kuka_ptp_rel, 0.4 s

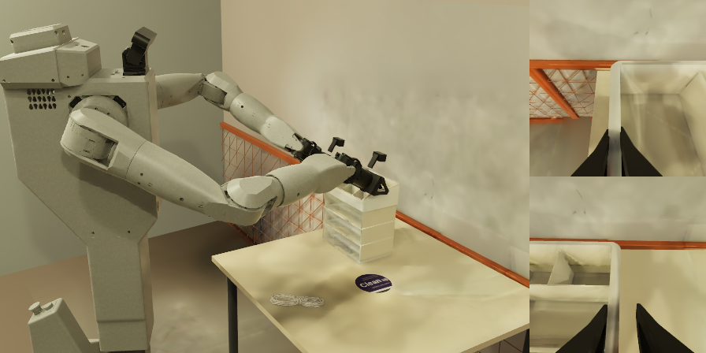R joints -64 -14 69 60 -72 -31 -21, 864 87 262, 77 34 -55, 41 -91 1, 26. L joints 90 47 -112 -90 120 -7 -59, 770 299 252, 76 35 -55, 41 -91 0, 8. Torso joints -302. Base. Camera 351 -1609 943, 7 94 -34, 100 -7 0

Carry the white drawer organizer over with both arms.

R: PTP_REL {A1 1.12, A2 -5.14, A3 -0.25, A4 11.91, A5 0.03, A6 -0.97, A7 -3.84}
R: GRIP(27.2)
L: GRIP(0.0)
